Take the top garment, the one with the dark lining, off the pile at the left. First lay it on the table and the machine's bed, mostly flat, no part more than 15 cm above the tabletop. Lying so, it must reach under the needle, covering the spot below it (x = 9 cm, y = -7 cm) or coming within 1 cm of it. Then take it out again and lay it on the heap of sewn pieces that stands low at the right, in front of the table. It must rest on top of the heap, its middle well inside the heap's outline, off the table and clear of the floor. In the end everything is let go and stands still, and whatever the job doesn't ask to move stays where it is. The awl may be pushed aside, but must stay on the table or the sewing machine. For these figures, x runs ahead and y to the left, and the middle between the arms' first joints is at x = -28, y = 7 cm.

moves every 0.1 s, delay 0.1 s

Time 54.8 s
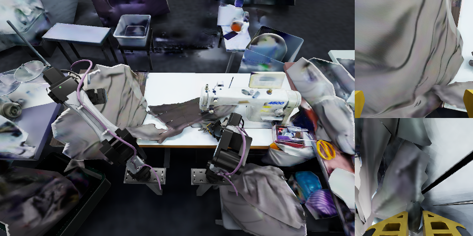C561 R540726360456573551544568441009 L403654364491584554598499517093

R507491498504492501492
R506492497504493500492
R505492497504494501492
R506492497504494501492
R506492497503494501492
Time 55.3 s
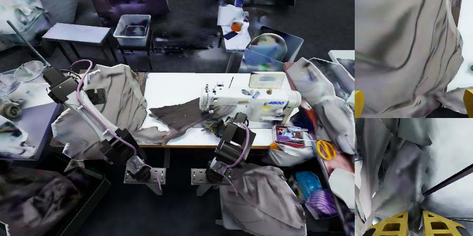C561 R544726360453573550547569445009 L403654364491584554598499517093

R504492497503495500492
R500492496503496500492
R498492496503497501492
R498492496503498501492
R498492496503498501492
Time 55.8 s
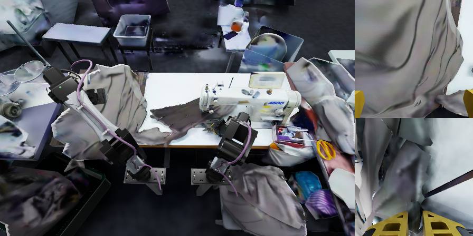C561 R546726360452573549549568446009 L403654364491584554598499517093

R498492496502498501492
R498492497502498501492
R497492498
R497493499
R498494501
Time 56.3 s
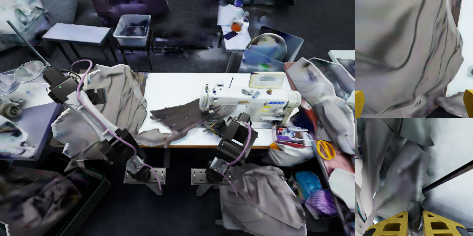C561 R545725358451573548549568446009 L403654364491584554598499517093

R499495503503499500492
R500496504503499500492
R501497504503499500492
R501498504
R501498504
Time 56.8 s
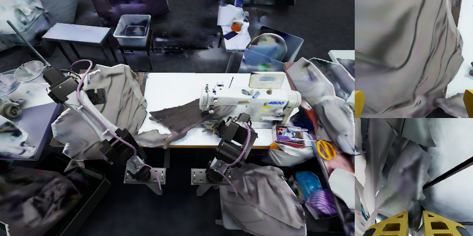C561 R545725358450572549549570447009 L403654364491584554598499517093

R502499503
R502499503
R502499503
R502500503
R501500502
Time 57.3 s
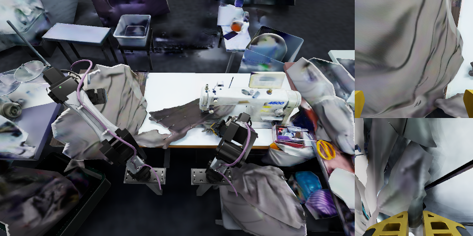C561 R545724359450571549549570448009 L403654364491584554598499517093

hold
hold
hold
hold
hold
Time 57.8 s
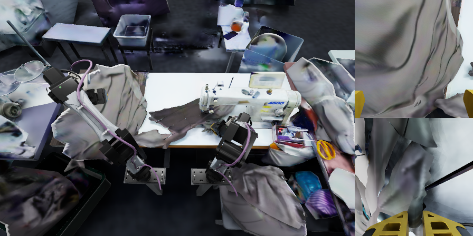C561 R545724359450571549549570448009 L403654364491584554598499517093

hold
hold
R501500500500501500520
R501499500500501500520
R500497500500501500533
R500495500500501500519
